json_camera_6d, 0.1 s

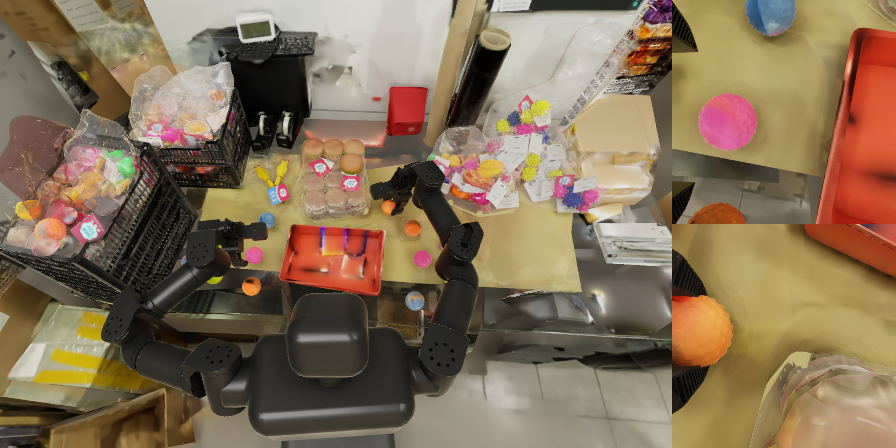R 208 -65 1375, -13 45 88, -38 -85 37, 48. L -305 87 1224, 12 32 94, 7 94 -33, 94. Camera 1198, -1 -49 -87
{"right": {"position": [0.208, -0.065, 1.375], "rotation": [-0.915, 0.286, -0.285, -0.381, -0.846, 0.373], "gripper": 0.048}, "left": {"position": [-0.305, 0.087, 1.224], "rotation": [0.990, -0.108, -0.088, 0.074, 0.943, -0.326], "gripper": 0.094}}

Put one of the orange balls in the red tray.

{"right": {"position": [0.207, -0.068, 1.368], "rotation": [-0.912, 0.292, -0.289, -0.388, -0.843, 0.373], "gripper": 0.005}, "left": {"position": [-0.305, 0.087, 1.223], "rotation": [0.990, -0.109, -0.088, 0.075, 0.943, -0.325], "gripper": 0.094}}
